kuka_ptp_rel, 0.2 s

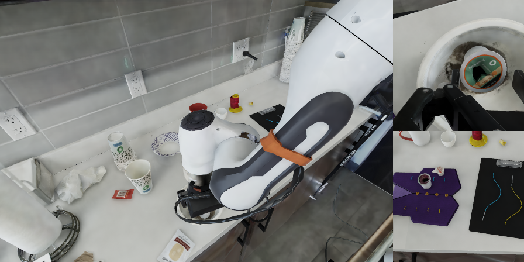R joints 26 23 13 -126 -13 149 61, 430 356 58, 1 0 -100, 22 98 0, 61. Camera 159 500 631, 67 -35 -65, -51 -86 -6

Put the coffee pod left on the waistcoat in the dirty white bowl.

PTP_REL {A1 -2.24, A2 -3.40, A3 -0.27, A4 -0.41, A5 2.52, A6 -2.72, A7 -4.42}
GRIP(69.3)
